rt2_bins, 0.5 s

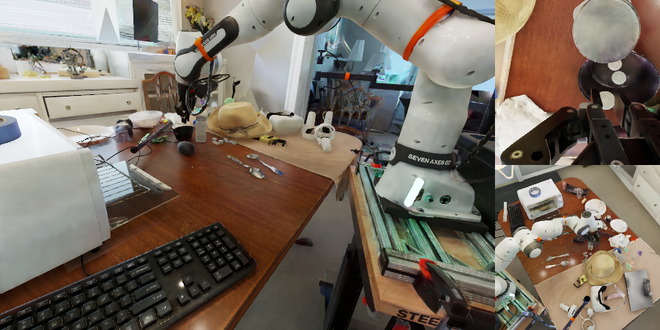R 794 -241 87, 20 -20 -96, 4 98 -19, 19. Camera 248 651 356, 25 -87 -42, -95 -31 8

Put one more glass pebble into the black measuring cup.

0 129 128 128 128 128 128 255
